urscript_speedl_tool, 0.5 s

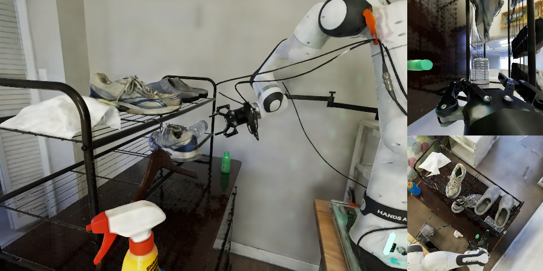R 51 241 996, -93 36 -7, -36 -93 11, 78. Camera 443, 1 28 96, 100 -5 0

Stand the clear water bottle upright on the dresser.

speedl(in_tool([-0.023, 0.025, 0.077, 0.03, -0.03, 0.02]), a=5)
rq_move(20)
